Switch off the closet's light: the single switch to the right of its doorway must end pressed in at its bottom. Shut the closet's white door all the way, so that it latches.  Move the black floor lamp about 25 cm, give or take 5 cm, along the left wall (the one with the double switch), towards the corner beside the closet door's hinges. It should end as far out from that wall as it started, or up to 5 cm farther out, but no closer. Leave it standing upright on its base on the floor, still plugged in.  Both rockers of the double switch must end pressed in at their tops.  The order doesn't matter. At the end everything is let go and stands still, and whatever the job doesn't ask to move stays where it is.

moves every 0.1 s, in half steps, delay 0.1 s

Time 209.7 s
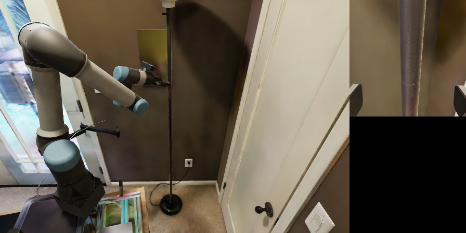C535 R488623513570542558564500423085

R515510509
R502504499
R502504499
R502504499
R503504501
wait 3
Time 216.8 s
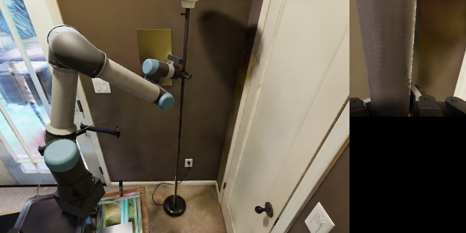C535 R522613513571541558563500423000

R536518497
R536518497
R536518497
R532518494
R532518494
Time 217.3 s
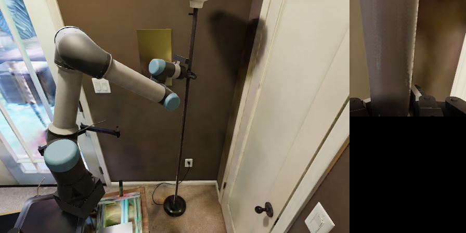C535 R530613512571541558563500423000

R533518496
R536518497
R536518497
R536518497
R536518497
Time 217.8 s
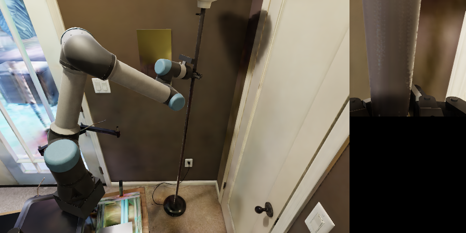C535 R537613511571541558563500423000

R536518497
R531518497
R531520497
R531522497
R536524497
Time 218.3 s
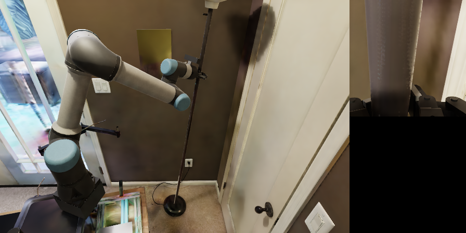C535 R543613510571541558563499423000

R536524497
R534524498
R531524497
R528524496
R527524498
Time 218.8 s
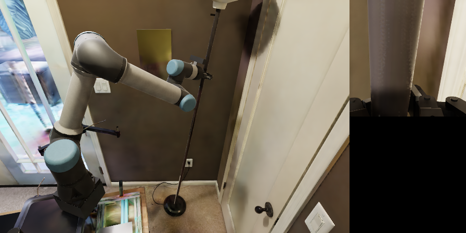C535 R551613510571541558563499423000

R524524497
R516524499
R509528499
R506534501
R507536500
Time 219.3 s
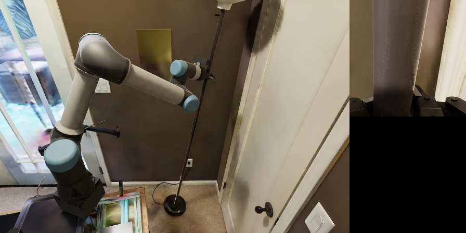C535 R554614509571541558563499423000

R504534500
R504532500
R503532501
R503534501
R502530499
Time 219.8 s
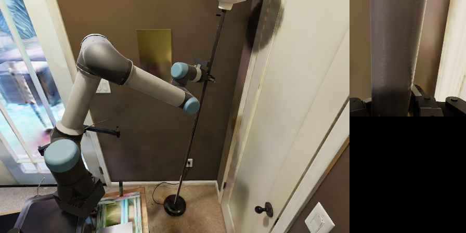C535 R555617509571541558563499423000

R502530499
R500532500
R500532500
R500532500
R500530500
